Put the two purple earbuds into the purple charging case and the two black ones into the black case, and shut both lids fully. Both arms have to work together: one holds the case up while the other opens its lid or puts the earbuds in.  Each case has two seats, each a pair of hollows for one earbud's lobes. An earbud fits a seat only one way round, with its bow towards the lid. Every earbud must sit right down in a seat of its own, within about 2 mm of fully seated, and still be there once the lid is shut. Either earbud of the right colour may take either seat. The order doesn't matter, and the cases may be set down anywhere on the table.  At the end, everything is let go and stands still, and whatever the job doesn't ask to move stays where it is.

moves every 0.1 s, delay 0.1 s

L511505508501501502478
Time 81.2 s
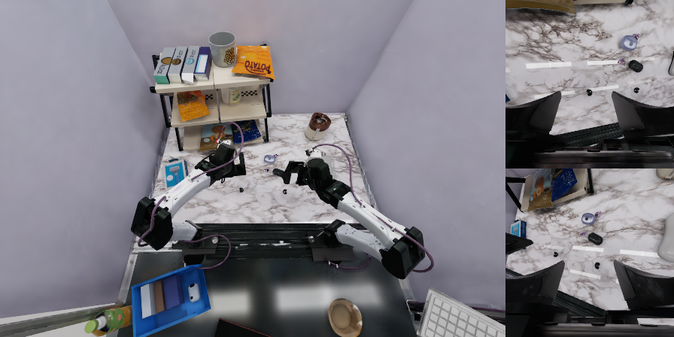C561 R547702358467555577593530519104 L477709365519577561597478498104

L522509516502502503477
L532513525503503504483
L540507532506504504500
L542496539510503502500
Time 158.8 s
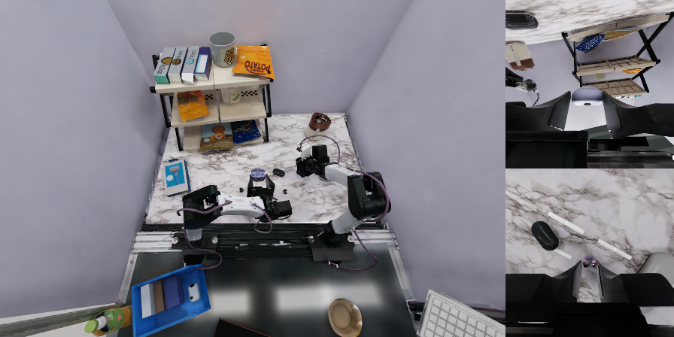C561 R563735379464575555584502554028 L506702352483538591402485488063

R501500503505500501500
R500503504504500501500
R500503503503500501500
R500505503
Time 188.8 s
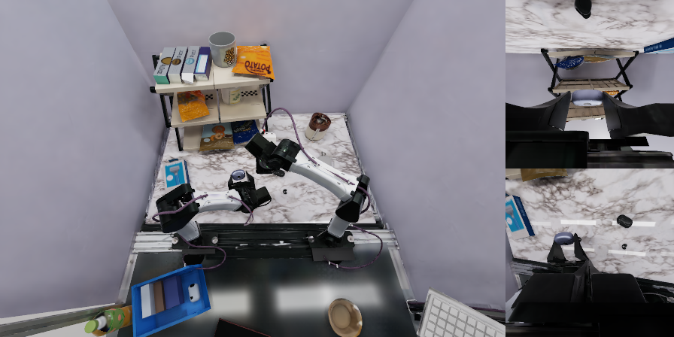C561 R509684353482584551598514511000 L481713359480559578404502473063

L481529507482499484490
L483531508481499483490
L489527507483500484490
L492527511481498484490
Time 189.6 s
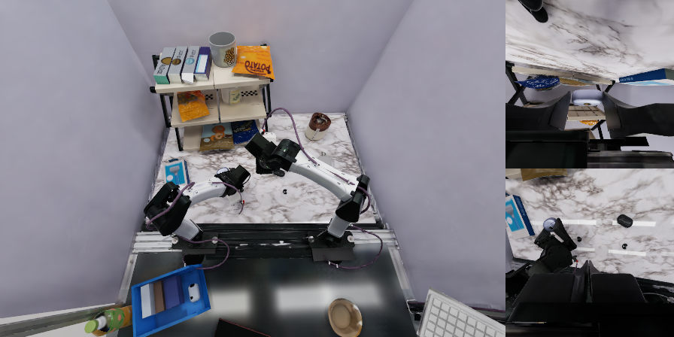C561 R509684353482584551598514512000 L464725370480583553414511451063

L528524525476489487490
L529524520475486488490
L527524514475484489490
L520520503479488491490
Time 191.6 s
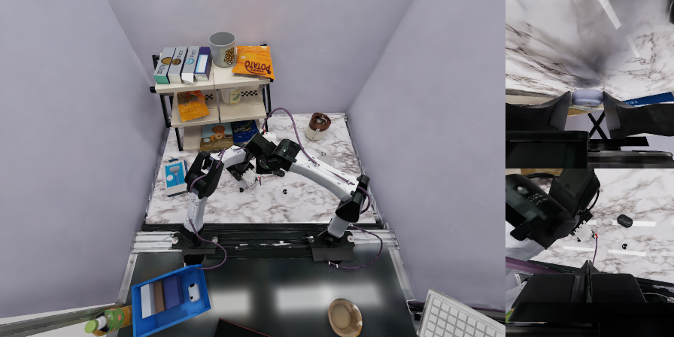C561 R509684353482584551598514512000 L475738385479596519431499428063

L507514490494500495490
L506513490494500495490
L505510492495500496490
L504505495497500497490
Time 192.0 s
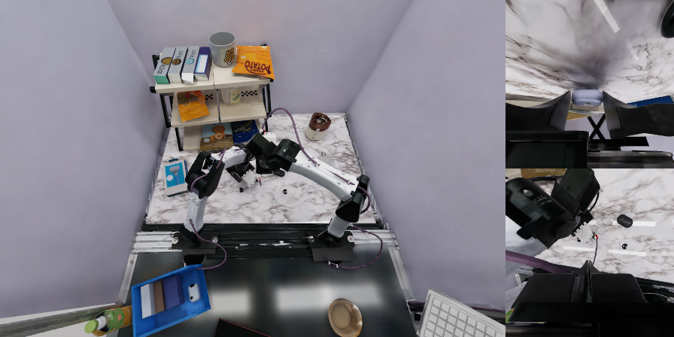C561 R509684353482584551598514512000 L476741383482597514431498428063

L503501499
hold
hold
hold
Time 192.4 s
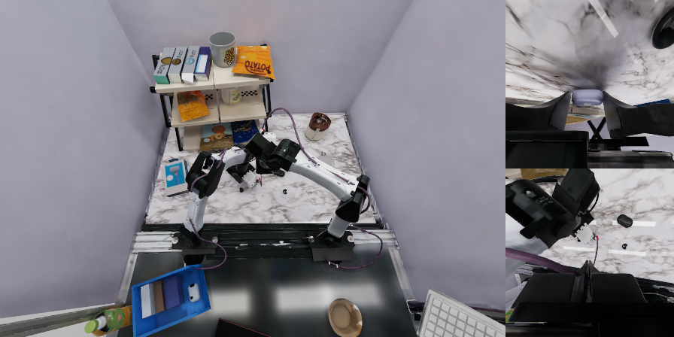C561 R509684353482584551598514512000 L476742383484598513431498428063

hold
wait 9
R503503500502497501540 L500499501501500500520
R507507500503494502540 L501499501501500500520
R511511500505489504540 L501487500500500500519
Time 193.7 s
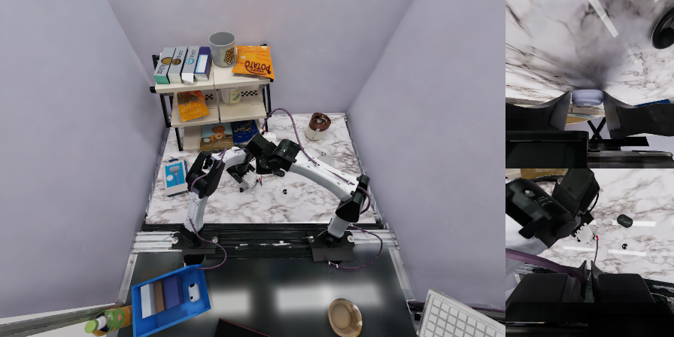C561 R510687352483585550598513513038 L476742383484598513431498428079

R511508502507485507509 L501475499
R510505506510482510505 L501470500
R507505508511480512500 L500469497
R505508508512478512500 L498475495
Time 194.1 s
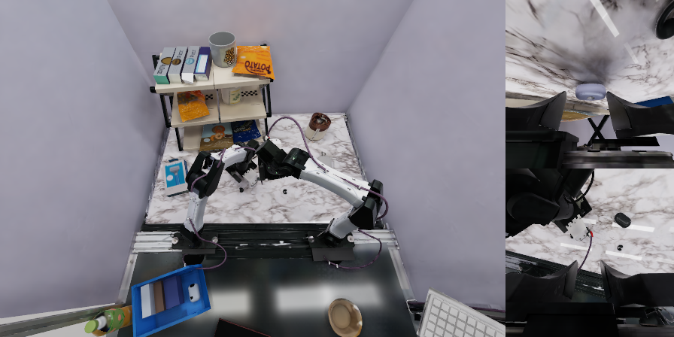C561 R517692350474582550596515525047 L477738384484598514431499428081

R503509508512477512500 L498480494
R503509508513476512500 L499482495
R502508508514476512500 L500483497
R502507508514475512500 L500483498
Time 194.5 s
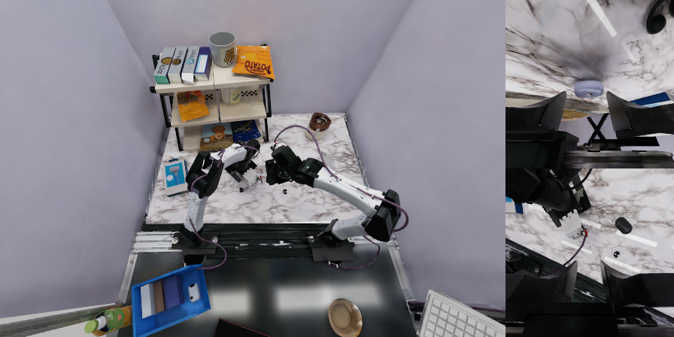C561 R523700350459577549588520543047 L477737383483598511431496427081

R502507507515475512500 L501483498
R502506507515474513500 L501484499
R503507506515474513500 L501489499
R503506505515473513500 L500496500
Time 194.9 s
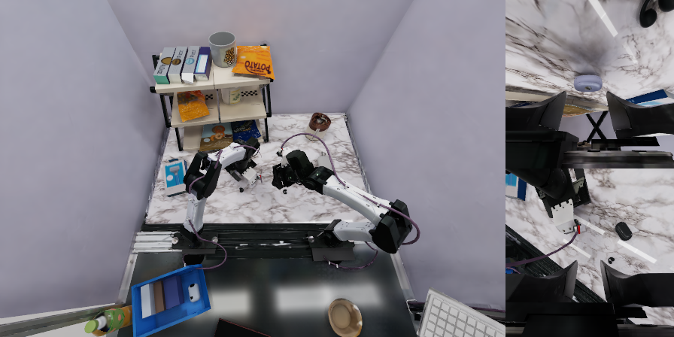C561 R529706351445570546578522559047 L477732383484598514431499427081

R503506504516473513500 L500502499
R503507502516472513500 L500504499
R503507501516472513500 L500504500
R503506500517472513500 L500504500
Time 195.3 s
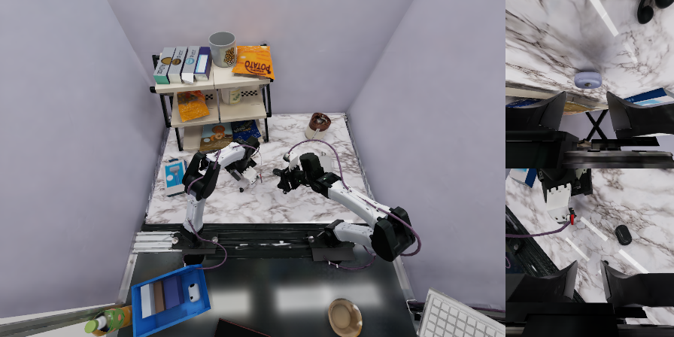C561 R534713351432562539564523574047 L477732383484598514431499427081

R504506500517472513500 L500504500
R504508498517472512500 L500504500
R505511498516472512500 L500504500
R506514496515472512500 L500503500
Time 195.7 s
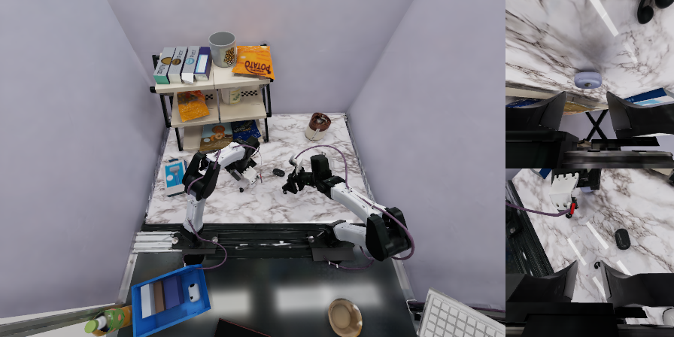C561 R539717352421552531547519586047 L477732383484598514431499427081

R507515494515472512500 L500503500
R507514493516473513500 L500503500
R505512491515474513500 L500503500
R501508489512478511500 L500503500
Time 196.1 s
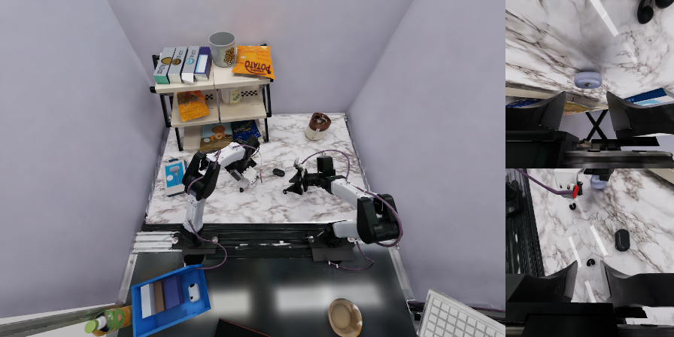C561 R544724353412544520528512595047 L477732383484598514431499427081

R500505489510481511500 L500503500
R499500492510484511500 L500503500
R500498496509486510500
R500500495507488510500
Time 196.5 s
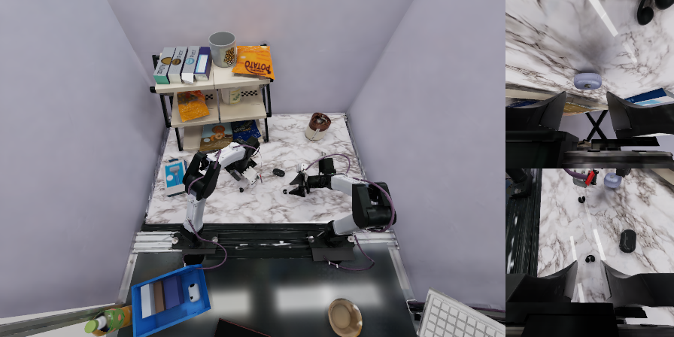C561 R545728351409539511514506599047 L476733383484598513431498427081

R498497494504491509500
R498497494503492509500
R499497494503493509500
R500498496503492510500
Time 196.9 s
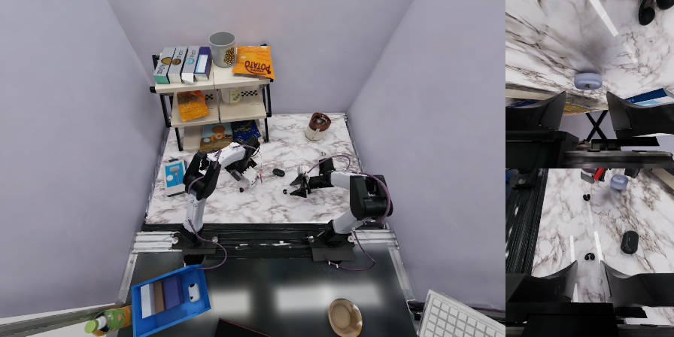C561 R546730351407537506507501600047 L477733383484598513431499427081

R499498495502494509500
R497495494501495508500
R496492494500497508500
R495491495499498508500
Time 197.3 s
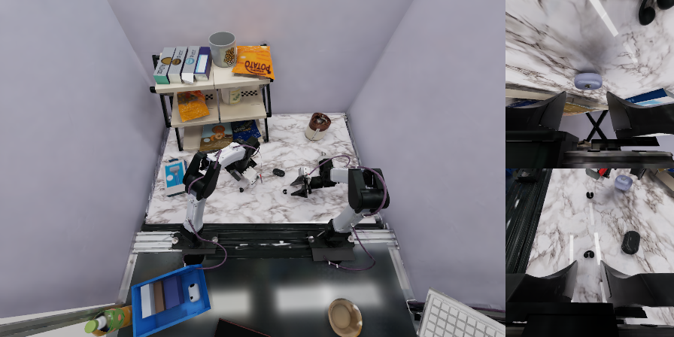C561 R547731351407536502502499600047 L477733383484598513431499427081

R496491497498499508500
R496492498498500507500
R496493498498500506500
R497494499498500505500
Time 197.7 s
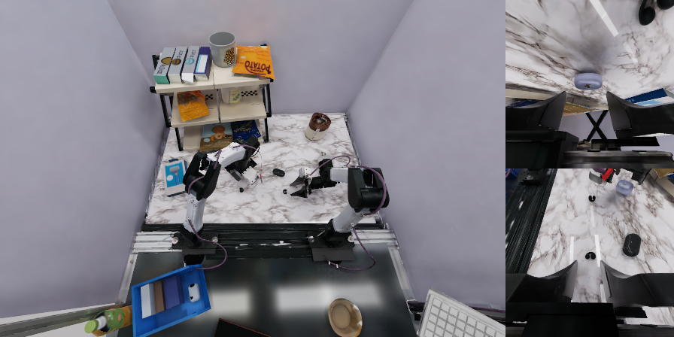C561 R546730350405532501501499600047 L477733383484598513431499427081

R498496499499500503500
R499498500
hold
hold
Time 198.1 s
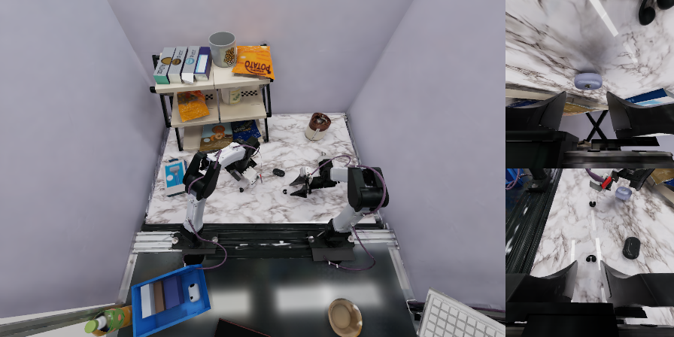C561 R546729350404529501500500600047 L477733383484598513431499427081

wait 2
R496507500500501499500
R492511501
R492512500
R490512501500501499500
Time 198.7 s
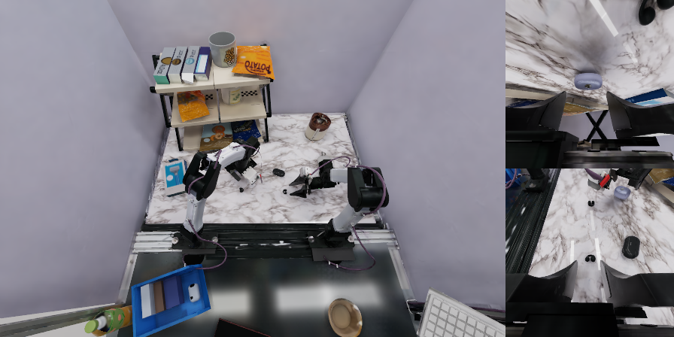C561 R545731350404529502502500600047 L477733383484598513431499427081

R491511502
R491513501
R492512501
R493511501
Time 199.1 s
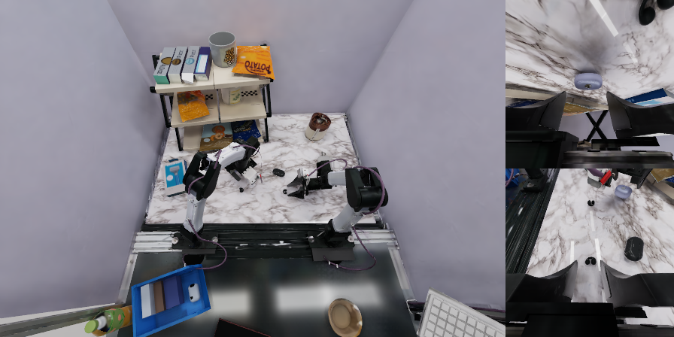C561 R543733350404528502502500600047 L477733383484598513431499427081

R494512500
R494512500
R494512499
R495510498
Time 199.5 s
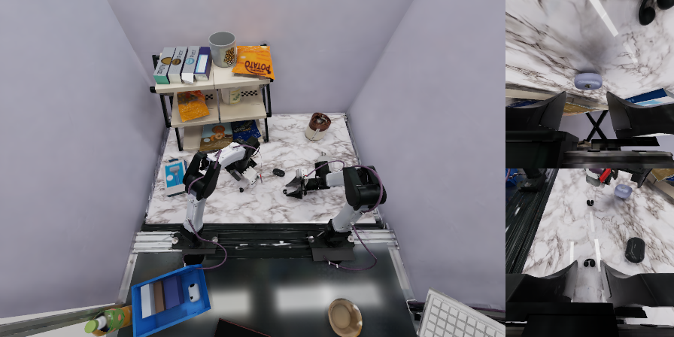C561 R541734351404527502503500600047 L477733383484598513431499427081

R497508499
R499508499
R499508498499501497500
R499508498499501497500
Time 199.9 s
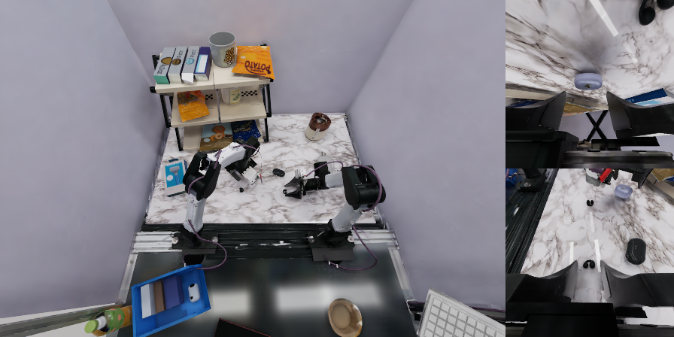C561 R541734351404527503503499600047 L477733383484598513431499427081

R499508497499501497500
R500507498
R500505500
R501503501
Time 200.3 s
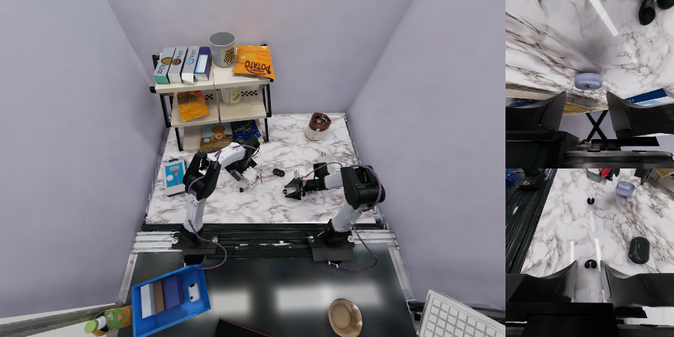C561 R540736350404529503503500600047 L477733383484598513431499427081

hold
hold
R500500499500500500495
R500500499500500501495
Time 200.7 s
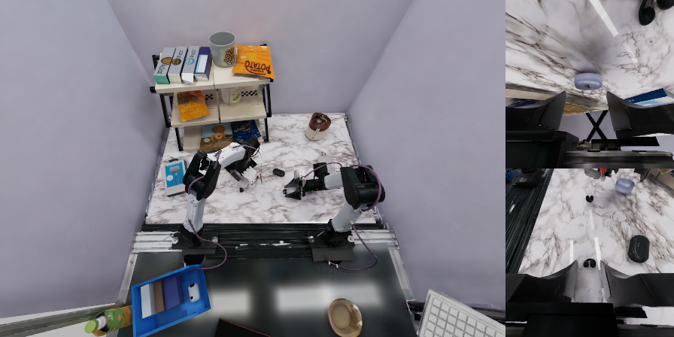C561 R541736351405530504504500600046 L477733383484598513431499427081

R500500499500500501492
R499499500500500501492
R499498500500500501492
R499498500500500501492
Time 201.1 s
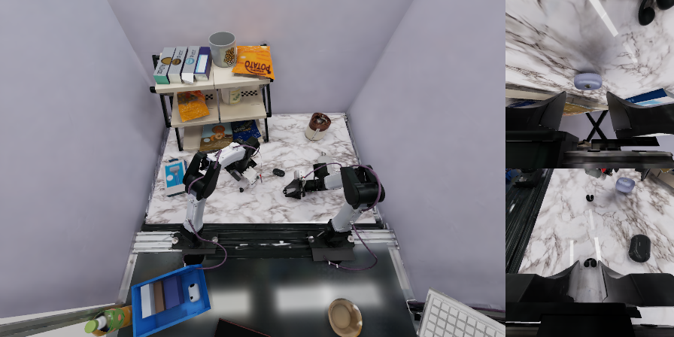C561 R541737351405530504504500600035 L477733383484598513431499427081

R500499500500500500492
R500498500500499500492
R500498500500499500492
R500498500500499500492
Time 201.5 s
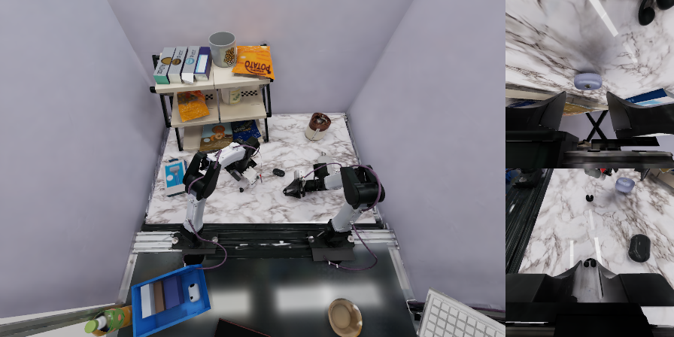C561 R541737350405530504504500600027 L477733383484598513431499427081

R500498501501500501492
R499498501501500501495
R499498501501500501506
hold
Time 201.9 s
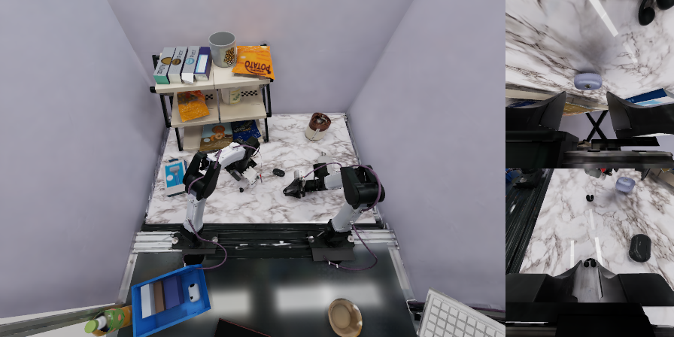C561 R541737350405530503504501600026 L477733383484598513431499427081

hold
hold
hold
hold
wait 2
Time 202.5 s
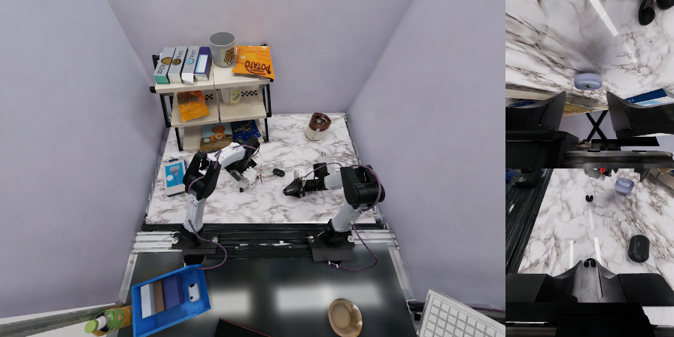C561 R541737351405529504504500600026 L477733383484598513431499427081

hold
hold
hold
hold
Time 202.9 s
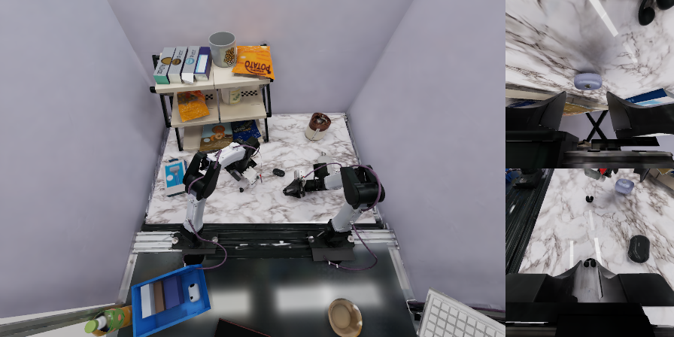C561 R540736350404529504504500600026 L477733383484598513431499427081

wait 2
R501492500 L499498501501499500500
R502484500 L497497502
R499481498500499495500 L496495503501498499500
R495482499501498491500 L494494503502498499500
R490489498502497484500 L493492504502497499500
R488498497502498478500 L491490505503497499500
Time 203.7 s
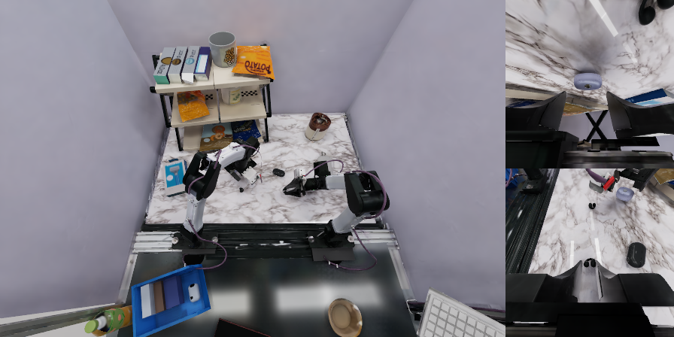C561 R538730349405531501500498600026 L476733383484598513432498427081

R488505497501499473500 L490487506503497498500
R489507499501501470500 L490485506504497498500
R490508502502502469500 L490483506504497498500
R492509502503503468500 L491481507505497497500
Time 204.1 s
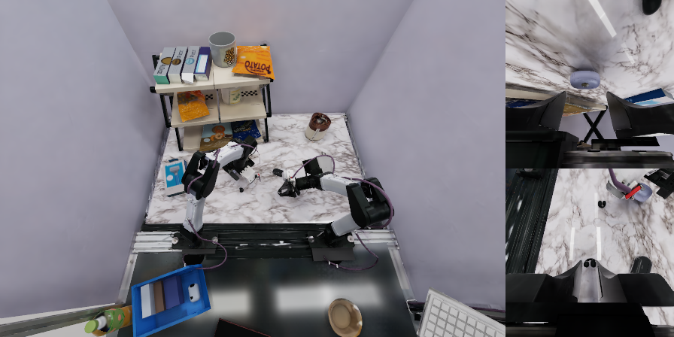C561 R530729345414551495491496600026 L473733384483598512434498425081

R493509502504503467500 L492480507505497497500
R494508503505503466500 L492480507505497497500
R494507504506503466500 L491481507505497497500
R495509504505504466500 L491481506505497497500
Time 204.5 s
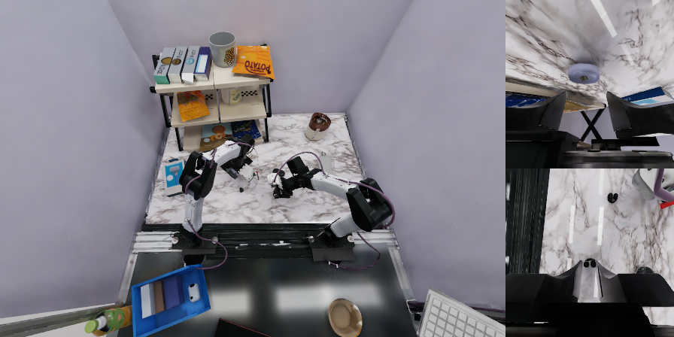C561 R523728342430571493485494599026 L471731385484598514436501423081

R497513503505504465500 L491481506505497497500
R498513502505504464500 L491480506505497498500
R498511502506503465500 L492481506505497498500
R498508503507503465500 L491481506505497498500
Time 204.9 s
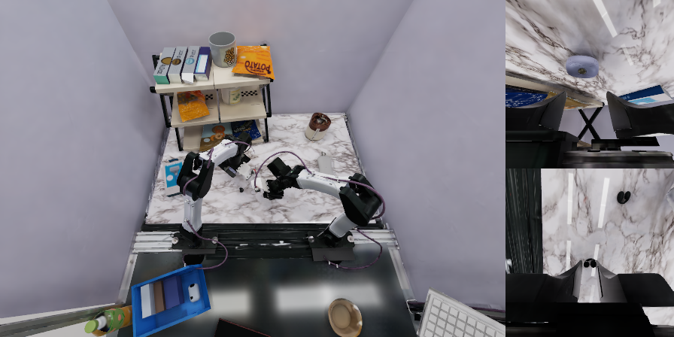C561 R516730340452587494480496598026 L468729386485598515438502421081

R499507502508502465500 L491481507505497497500
R500507502508502465500 L490479507506497497500
R500506501509501465500 L490479507506497497500
R501505501509501465500 L491480506505497498500
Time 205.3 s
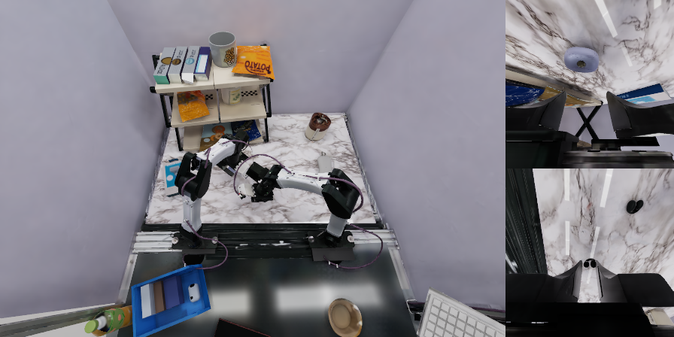C561 R509732337476597496476498597026 L465727387485598516441505420081

R502503501509500465500 L492481506505497498500
R503502501509499465500 L492482506505497498500
R505501502509499466500 L491480507505497498500
R507501501509499466500 L491479507506497497500
